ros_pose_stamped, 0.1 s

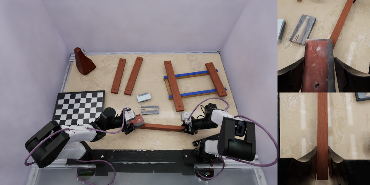R 148 -215 29, 8 82 -56, 100 -10 1, 20. L 181 48 65, 32 -86 -40, -94 -34 -2, 63. Camera -159 -1 963, 51 2 -86, 0 -100 -3
right_pose: {position: {x: 0.1477, y: -0.2148, z: 0.0293}, orientation: {x: -0.653, y: -0.596, z: -0.348, w: 0.312}}
right_gripper: {position: 0.0199}
left_pose: {position: {x: 0.1807, y: 0.0480, z: 0.0652}, orientation: {x: 0.680, y: -0.487, z: 0.453, w: 0.307}}
left_gripper: {position: 0.0625}

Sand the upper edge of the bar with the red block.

right_pose: {position: {x: 0.1477, y: -0.2146, z: 0.0294}, orientation: {x: -0.653, y: -0.596, z: -0.348, w: 0.312}}
right_gripper: {position: 0.0000}
left_pose: {position: {x: 0.1699, y: 0.0677, z: 0.0633}, orientation: {x: 0.714, y: -0.495, z: 0.404, w: 0.286}}
left_gripper: {position: 0.0217}
